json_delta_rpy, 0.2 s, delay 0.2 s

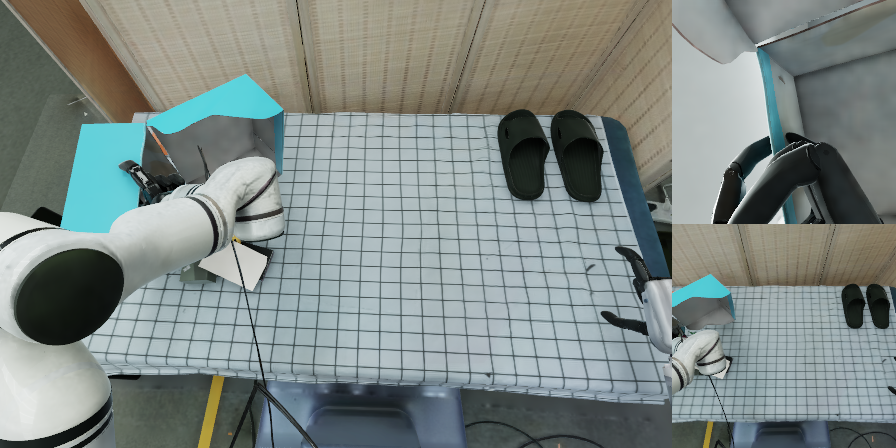R 325 -423 227, 56 51 -66, 76 0 65, 105, tips -30 65 141, -36 157 141, -34 81 86, -46 80 70, -60 81 56. L 455 375 394, 30 83 46, -9 51 -86, 5, tips 24 96 107, 52 105 132, 45 79 82, 56 80 65, 68 77 50. Camera 144 0 879, 40 7 -91, 3 -100 -6

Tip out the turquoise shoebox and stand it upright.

{"left": {"position": {"x": 12.1, "y": -12.9, "z": 0.2}, "rotation": {"roll": 5.5, "pitch": 2.4, "yaw": -0.2}, "grip": 0.00}}
